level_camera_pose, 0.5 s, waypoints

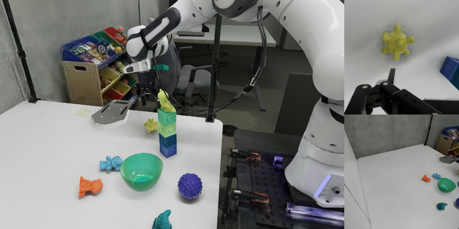R -94 505 950, 16 97 -18, 78 -24 -58, 88. Camera 657, 0 50 87, 100 0 0
R477626488516597482578476442088

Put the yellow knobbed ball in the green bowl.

R474638494517598496583483447087
